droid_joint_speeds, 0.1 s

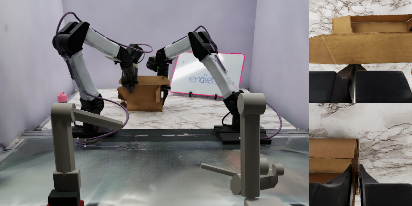R joints 41 132 109 -57 7 42, 341 2 38, 19 3 -98, -2 -100 -3, 8. L joints -42 69 41 -18 -27 -27, 276 156 121, 76 -4 -65, -5 -100 1, 0. Camera -1078 50 461, 96 -1 -29, -1 -100 0

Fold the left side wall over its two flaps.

[0.01, -0.03, -0.06, 0.05, 0.02, 0.00, 1.00, -0.01, -0.01, 0.00, -0.01, -0.01, -0.01, 1.00]
